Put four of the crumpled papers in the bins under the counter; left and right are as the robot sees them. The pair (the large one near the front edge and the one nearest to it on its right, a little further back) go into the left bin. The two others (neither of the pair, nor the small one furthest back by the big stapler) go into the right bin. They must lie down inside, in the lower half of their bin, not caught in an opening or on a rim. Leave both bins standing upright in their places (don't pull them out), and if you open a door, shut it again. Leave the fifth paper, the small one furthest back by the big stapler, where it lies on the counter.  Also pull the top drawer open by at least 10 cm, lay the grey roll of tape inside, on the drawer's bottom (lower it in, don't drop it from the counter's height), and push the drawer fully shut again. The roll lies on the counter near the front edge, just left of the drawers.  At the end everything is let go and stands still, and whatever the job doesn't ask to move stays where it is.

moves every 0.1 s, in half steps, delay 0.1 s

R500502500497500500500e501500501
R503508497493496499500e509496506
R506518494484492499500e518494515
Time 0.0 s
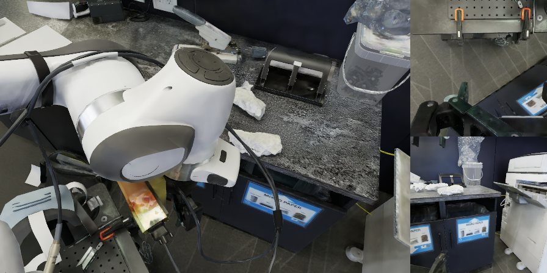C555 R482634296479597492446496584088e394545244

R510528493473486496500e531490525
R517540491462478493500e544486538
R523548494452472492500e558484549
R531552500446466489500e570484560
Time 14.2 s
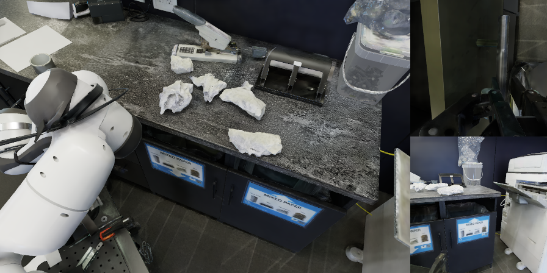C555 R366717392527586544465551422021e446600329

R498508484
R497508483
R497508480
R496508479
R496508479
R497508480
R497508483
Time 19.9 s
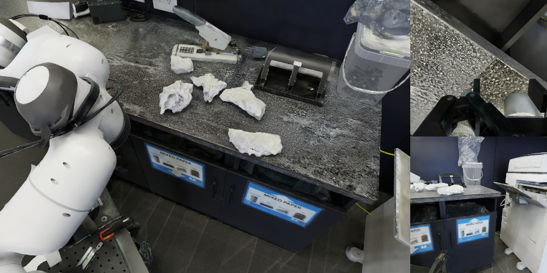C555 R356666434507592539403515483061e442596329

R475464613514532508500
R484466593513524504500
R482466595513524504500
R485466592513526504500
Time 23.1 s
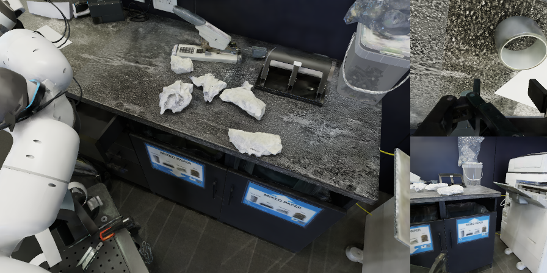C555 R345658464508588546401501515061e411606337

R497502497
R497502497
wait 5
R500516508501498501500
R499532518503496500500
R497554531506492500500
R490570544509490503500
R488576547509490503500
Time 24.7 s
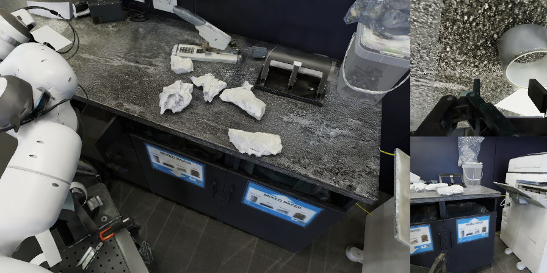C555 R345672468507587549401501513061e410613338

R489556523504494501500
R490556521504494501500
R490556521504494501500
R490548518504496501500
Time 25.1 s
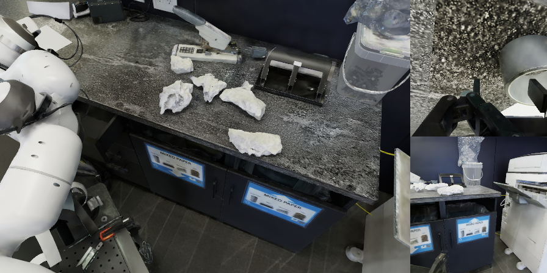C555 R345681469507587549401501512061e409617339

R490538518506496503500
R490524518506496503460
R490514518506496503460e482510499
R492508517504496501460e482508499
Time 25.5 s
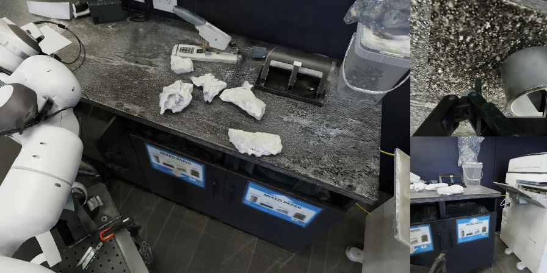C555 R345685470506587550401501511048e409619339

R490506516503498503460
R489502511503498503463
R487500510501498504472
R490502507500498503482
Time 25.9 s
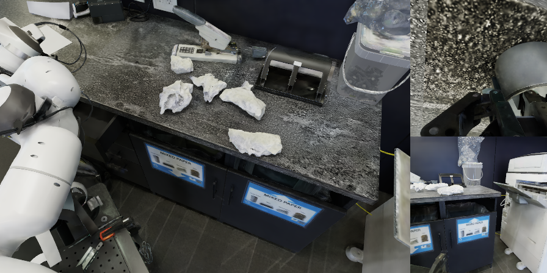C555 R345685471506586551401501511018e408620339

R494502506501498501483
R497502503500498500483
hold
hold
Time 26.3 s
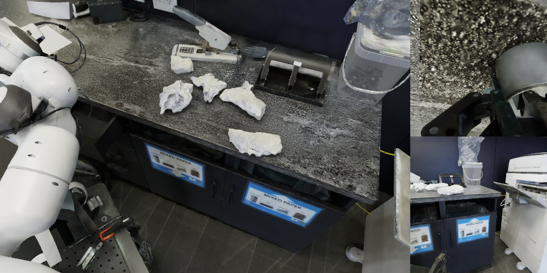C555 R344685471505586551401500510018e406620339

hold
hold
R499486499
R499470499
R499448499
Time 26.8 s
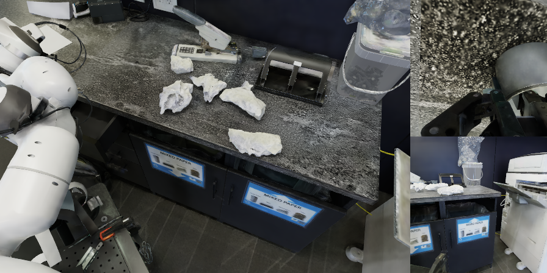C555 R344685472505586551400500510018e406619339

R499430499
R500426497
R504434493
R507456490
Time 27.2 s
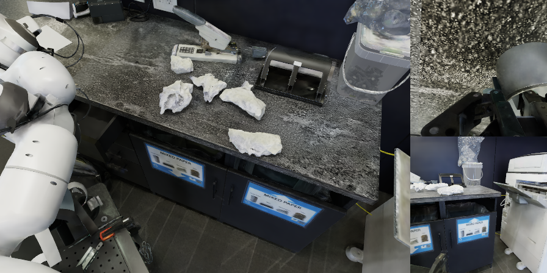C555 R343676473504585552400499509018e406617339

R507476487
R507488487
R507494487
R507494487
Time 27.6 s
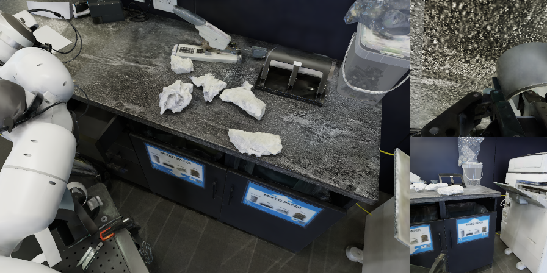C555 R343674473504585553400499509018e406615339

R507494487
R504494490
R503494491
R503496494
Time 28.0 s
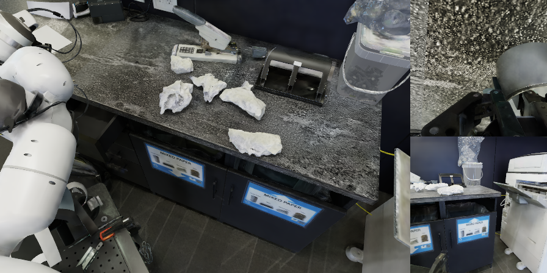C555 R344673472505586551401500510018e406615338

R503498497
hold
hold
hold
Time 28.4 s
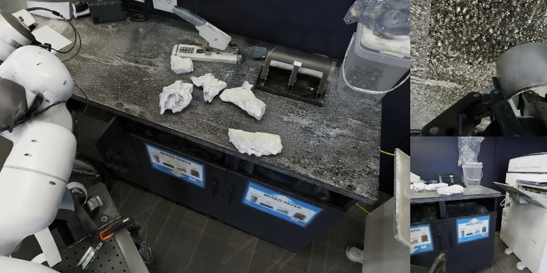C555 R344673471505586551400500510018e407615338

hold
hold
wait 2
R510498484499504501490
R524498467499508501490
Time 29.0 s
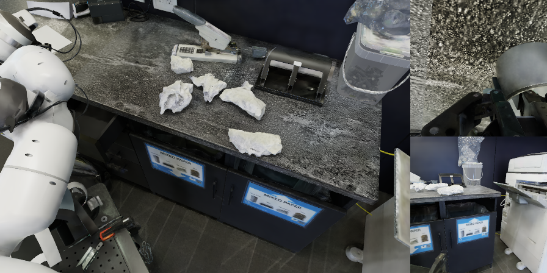C555 R344673471505586550400500510018e409614338

R539496443496514501490
R553494426494518503490
R549494430496516501490
R550494423496516501490
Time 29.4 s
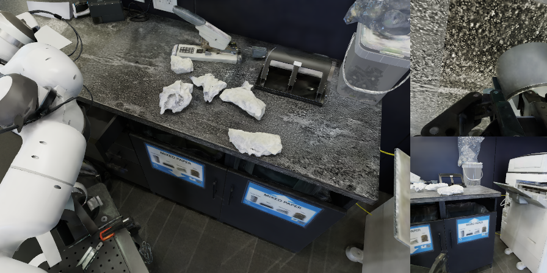C555 R349673465507587548401499515018e416611338

R549494416494518503490
R552494408493520501490
R539492426494516503490
R542488426496516501490
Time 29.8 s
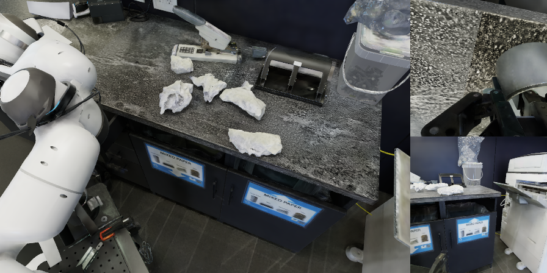C555 R357673454510589544403499524018e430604335

R545488423496518501490
R549486416494520503490
R539486432496516501490
R542484432497518503490
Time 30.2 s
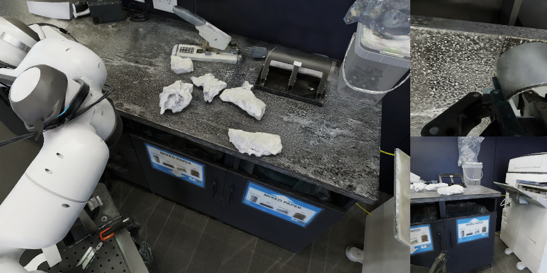C555 R363673445512590541405499530018e438600332

R543482428497520503490
R549480419496522504490
R538480436497516503490
R542478435497516503490
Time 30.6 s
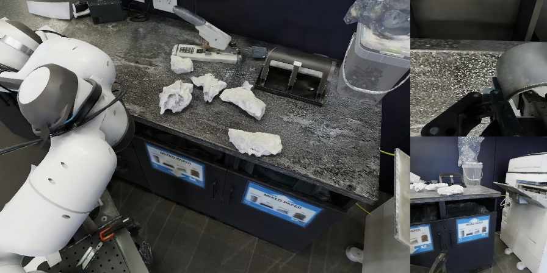C555 R370673435514592537407499538018e445596327

R543478430497518503490
R548478423497522503490
R535478445499516501490
R536480443499516501490
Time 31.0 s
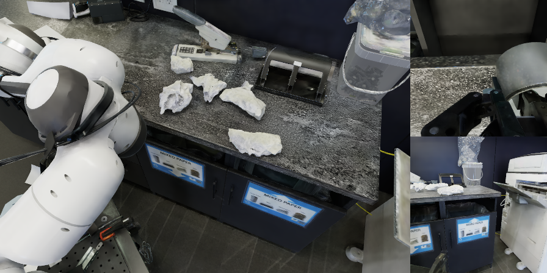C555 R378673423516593532411500545018e453591321

R538484439499518501490
R529484450500516503490
R528500457500514503490
R524516464500514503490
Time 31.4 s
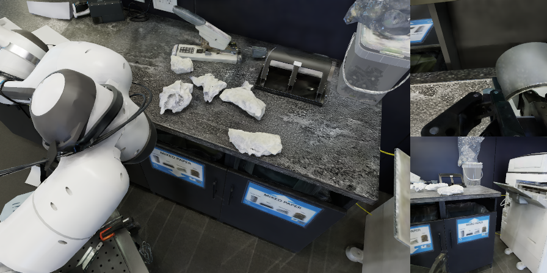C555 R384674414518594528414501551018e458589316

R514538477503512503490
R504556490503508503490
R497570506506506503490
R490576518507502504490
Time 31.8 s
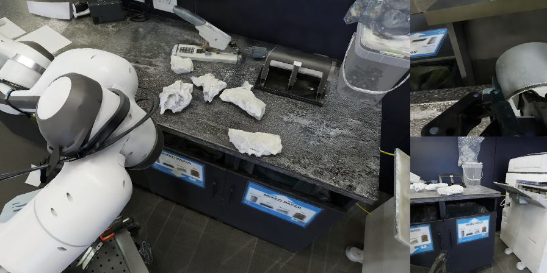C555 R388683408521595525416504555018e461590315

R480580526509502506490
R475582528510500507490
R472582531509500508490
R472584531509500508490
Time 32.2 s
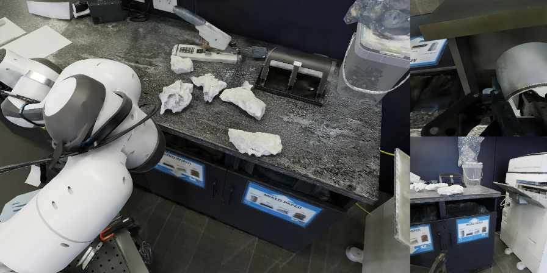C555 R389694407522594525417505555018e461593317

R473578536509500508490
R475574543509500508490
R476566550509500508490
R478558557509500508490
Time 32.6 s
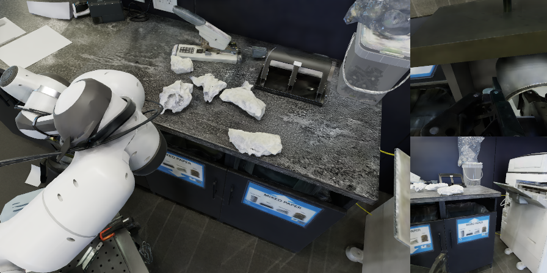C555 R389707407522594525417505555018e460599319

R478552560509502508490
R479546561509502508490
R479534555509500508490
R478530551507500507490
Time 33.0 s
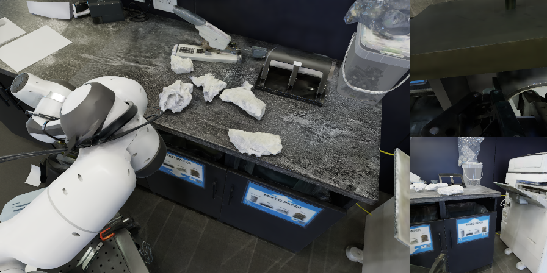C555 R390715410522594525417504555018e460604322

R478524548507500507490
R476522547507498507490
R476520547507498507490
R476520544507498507490
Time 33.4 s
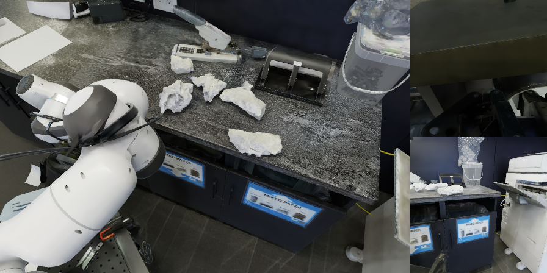C555 R391719412521594525417504556018e459607323

R478520543509496506490
R478520543509496506490
R479516541509496506490
R476512538506496506519
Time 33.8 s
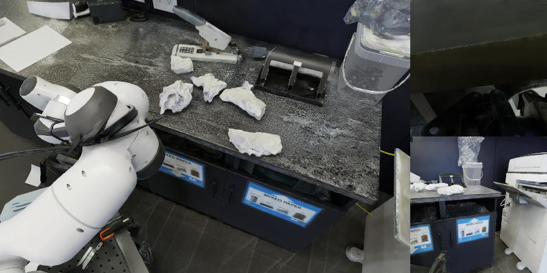C555 R391721413521594525418504556018e458609324

R475506537506496506519
R475504534506496506519
R475504534506496506511
R475504531506496506500
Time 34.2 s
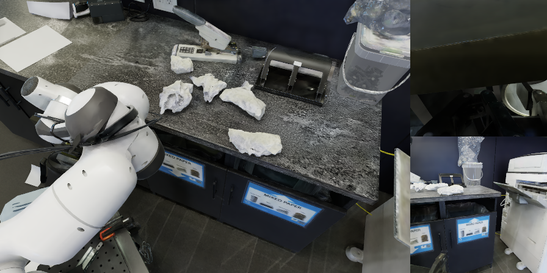C555 R391722414521594526418503557036e458610324

R480504526504496504500
R487506518
R493504510
R499502504
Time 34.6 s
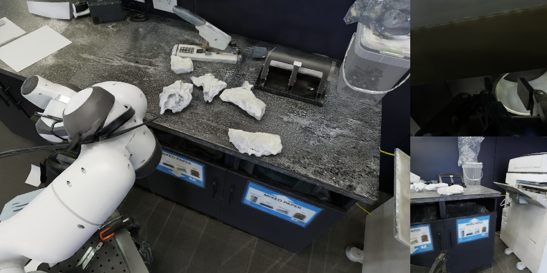C555 R388722418519594528417501555037e456611326

hold
hold
R503498497
R503498497
R503498497
R503498497
R503498497
R503498497
R503498497
R503498497
R501498496
hold
R500498497
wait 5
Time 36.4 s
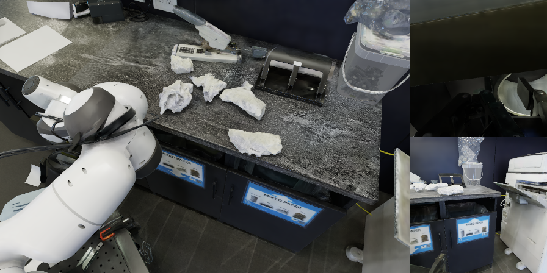C555 R388722418518594528416500555037e456611326

hold
R497476492
R493456484
R490430473
R490410465
R494394460
R500382460497506494500
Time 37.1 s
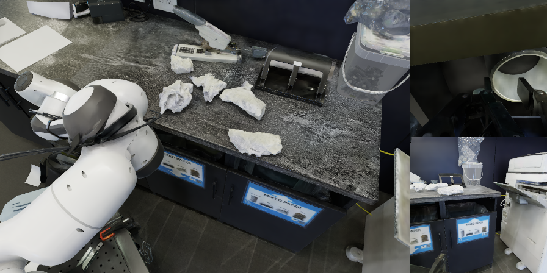C555 R386714416516594530415497553037e458607323

R503376463497506494500
R503372463494504494500
R491396452493502496464
R480420441490500496464
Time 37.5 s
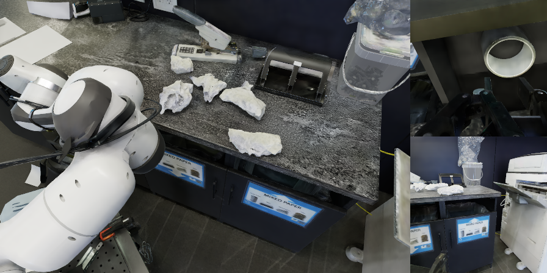C555 R383696413515594530416497554035e460598319

R466456427489498497467
R457482418486498500477
R456494420487500501486
R456504420487500501500
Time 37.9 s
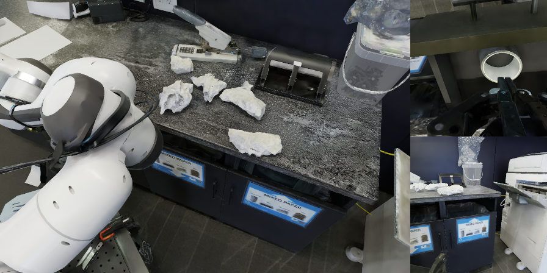C555 R376690403514595527414498551002e460592317

R454508421487502501500
R451510421486502503500
R464504445490504501500
R466520455490504501500
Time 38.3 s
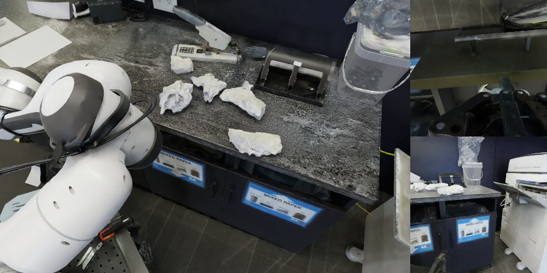C555 R369692392511597522412499548000e459592317

R464538459493506501500
R463548461492506503500
R464570468493506501500
R469582480496504501500
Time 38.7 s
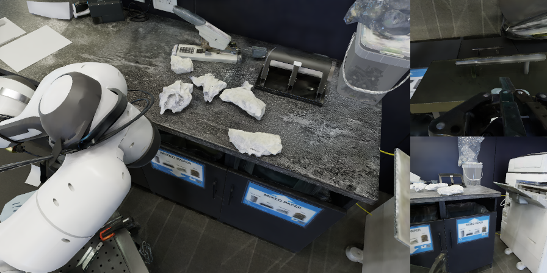C555 R365697385511598519412500547000e458593319

R472594489
R475572497499506504500
R473574502500506506500
R473578507501506504500
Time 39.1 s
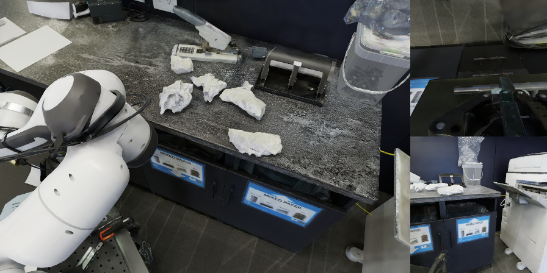C555 R363709380511598518412502547000e456598322

R476564513501506504500
R482558527503506503500
R488548544504506501500
R503534571508506500500
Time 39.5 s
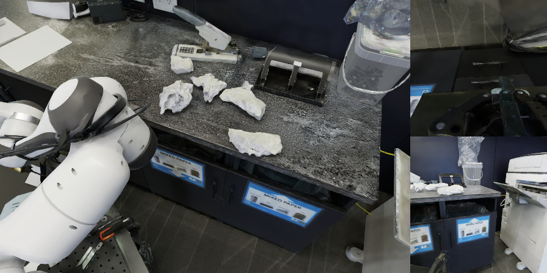C555 R362718380511598518412501547000e455602325

R513524589510506499500
R510514578507504499500
R515510588508502497500
R522506603510502496500
